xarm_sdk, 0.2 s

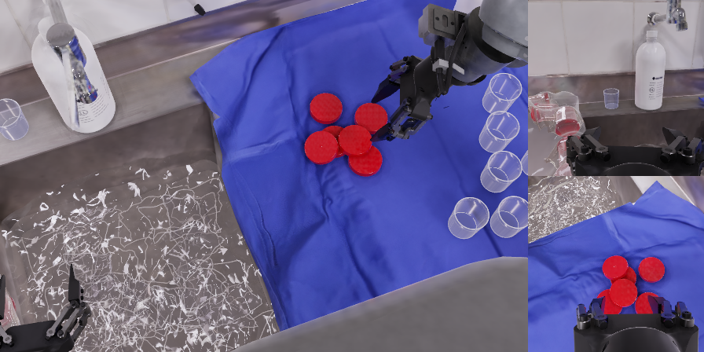R 477 -311 86, 17 37 -91, 91 -42 0, 64. L 413 202 98, 95 -18 -27, -18 -98 1, 89. Camera 81 7 978, 38 -14 -92, -34 -94 0
right.set_servo_cartesian([476.9, -311.4, 86.5, 179.8, -24.0, 65.3])
right.set_gripper_position(611)
left.set_servo_cartesian([412.8, 202.0, 97.6, 177.5, -74.2, -8.0])
left.set_gripper_position(850)

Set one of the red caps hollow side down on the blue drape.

right.set_servo_cartesian([479.3, -307.3, 69.7, 179.8, -24.0, 65.1])
right.set_gripper_position(599)
